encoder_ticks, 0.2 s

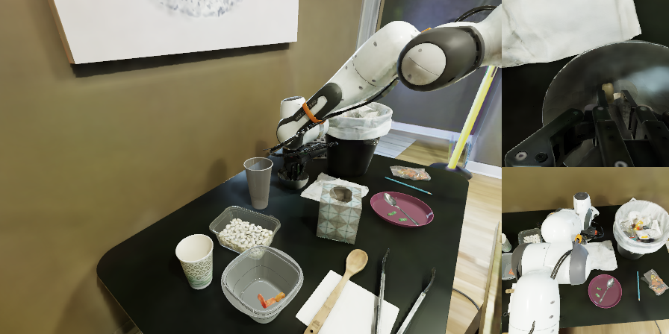R joints -6 62 -5 -74 2 136 0, 714 -129 18, -2 -5 -100, 17 98 -6, 20. Camera 214 600 562, 63 -62 -47, -72 -70 -4
1985,2757,1987,1201,2069,3594,2043,20

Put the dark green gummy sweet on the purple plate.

1963,2736,2016,1158,2087,3627,2009,20
